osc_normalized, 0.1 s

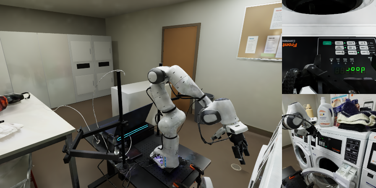R 437 31 -73, 47 -1 -88, 1 100 -1, 88. Camera 517 -846 503, -66 69 -29, 72 69 0

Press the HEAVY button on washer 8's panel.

done
